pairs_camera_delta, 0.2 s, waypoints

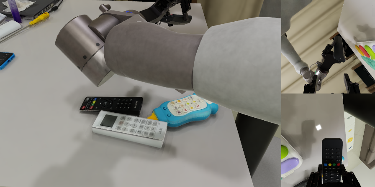R 101 -206 703, 26 96 11, 83 -16 -54, 40. L 46 -174 556, 42 -42 81, -57 57 59, 58. Camera 417, 1 -77 -64

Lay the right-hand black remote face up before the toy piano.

R: position x=+12 y=-1 z=+28 rotation rx=+12.4 ry=-9.1 rz=+3.1 grip=-40 | L: position x=+1 y=+2 z=+1 rotation rx=-0.4 ry=+0.0 rz=+0.1 grip=+1
